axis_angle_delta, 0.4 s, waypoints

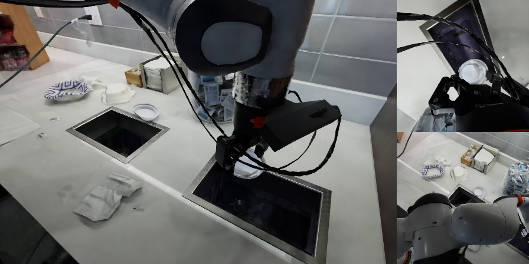R 541 -484 60, -1 1 -100, -92 40 1, 78. Camera 245 -575 381, 64 46 -61, 58 -82 -1

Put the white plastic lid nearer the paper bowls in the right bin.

position: -0.1 0.1 0.0; rotation: 0.66 0.75 0.02 0.1; gripper: 3.8
